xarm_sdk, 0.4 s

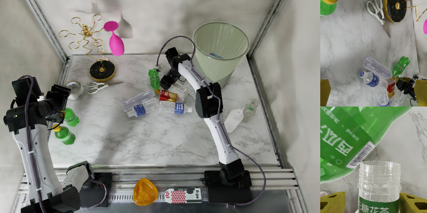R 516 -53 36, 19 28 -94, 80 -60 -2, 50. L 236 346 302, 65 -3 -76, 72 -31 62, 78. Camera -164 -10 951, 50 0 -87, -1 -100 -1
right.set_servo_cartesian([516.2, -53.4, 36.0, -178.8, -19.5, 52.5])
right.set_gripper_position(458)
left.set_servo_cartesian([235.8, 345.6, 302.2, 140.6, -10.6, 74.9])
left.set_gripper_position(710)

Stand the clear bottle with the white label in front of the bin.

right.set_servo_cartesian([526.4, -51.2, 25.1, -180.4, -19.6, 52.4])
right.set_gripper_position(455)
left.set_servo_cartesian([235.9, 345.6, 302.3, 140.5, -10.5, 74.9])
left.set_gripper_position(712)
